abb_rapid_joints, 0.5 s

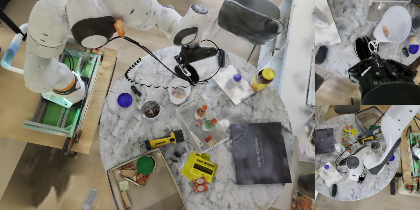R joints 16 30 12 -111 -24 132 -80, 535 236 137, -2 -23 -97, -83 -53 14, 13. Camera 498 -303 1166, -5 28 -96, 98 19 0
MoveAbsJ [15.8,30.1,12.0,-110.8,-24.1,132.5,-79.5], vmax, fine, tool0;
g_MoveTo 12.9;

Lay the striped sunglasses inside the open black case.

MoveAbsJ [12.3,41.3,16.1,-95.6,-21.5,123.3,-100.3], vmax, fine, tool0;
g_MoveTo 0.4;
